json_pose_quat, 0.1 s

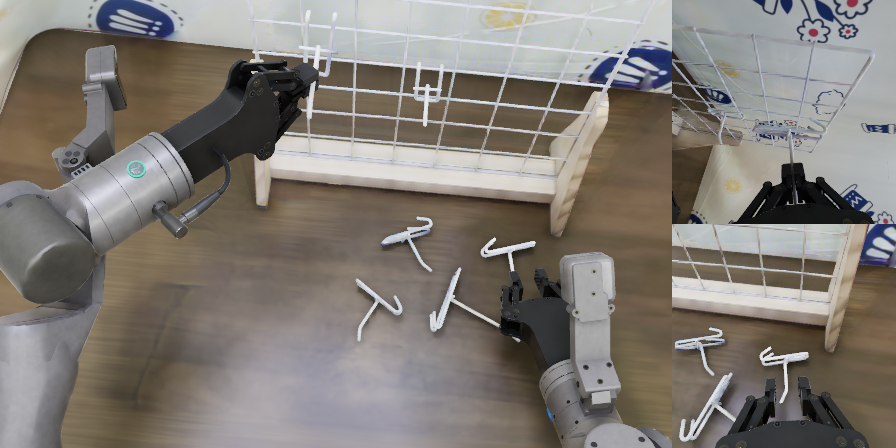R 481 -137 60, 87 19 -46, 21 -98 1, 21. L 533 100 329, 73 -66 -14, 22 4 97, 3. Camera 131 36 905, 42 4 -90, 10 -100 0
{"right": {"position": [0.481, -0.137, 0.060], "rotation": [0.054, -0.848, -0.094, -0.518], "gripper": 0.021}, "left": {"position": [0.533, 0.100, 0.329], "rotation": [0.620, 0.660, 0.366, 0.212], "gripper": 0.003}}

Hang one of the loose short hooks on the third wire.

{"right": {"rotation": [0.055, -0.849, -0.093, -0.518], "gripper": 0.022}, "left": {"position": [0.535, 0.099, 0.328], "rotation": [0.623, 0.660, 0.365, 0.207], "gripper": 0.000}}
